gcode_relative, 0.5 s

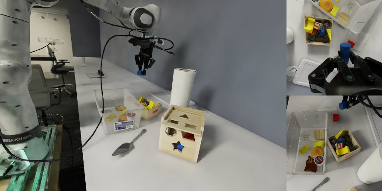R 577 135 230, -11 11 -99, -49 86 15, 28. Camera 205 -629 374, 43 84 -33, 90 -44 5

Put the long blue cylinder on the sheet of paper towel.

G91 G1 X-24.4 Y46.6 Z-1.2 A-0.4 B-1.5 C5.6 S0.0
